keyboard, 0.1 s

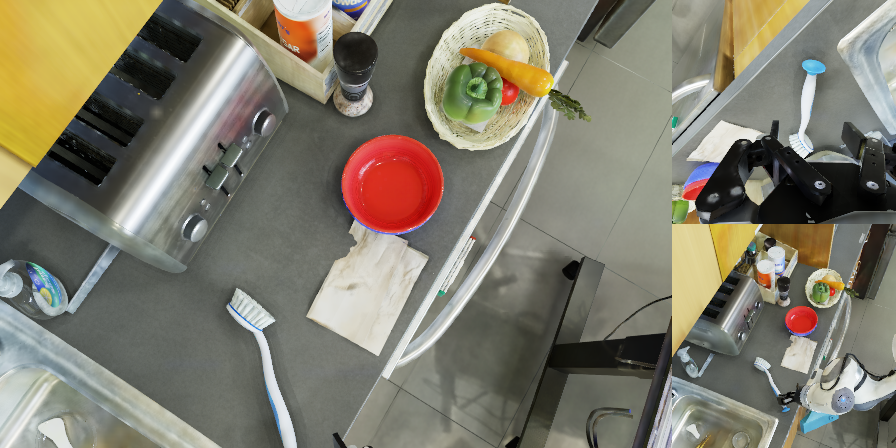R -36 745 -109, -33 82 46, -94 -23 -27, 72. Camera 843, 0 98 22, 100 0 0

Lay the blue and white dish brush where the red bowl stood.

> z14
